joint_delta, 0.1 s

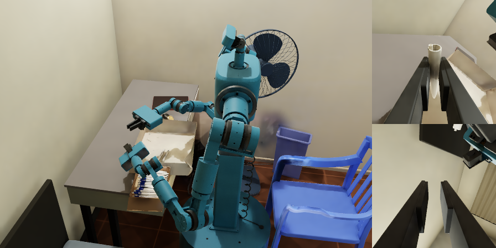R joints 116 -99 42 92 13 -28 -5, 512 60 257, 60 80 -5, -80 59 -11, 14. L joints -100 -69 136 -112 -47 30 -5, 512 105 161, 43 -87 -25, -72 -50 48, 9. Camera 36 1492 1290, 11 -82 -56, -99 -13 0

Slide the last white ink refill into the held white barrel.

R527455521581394259538499 L485469492488507620339491
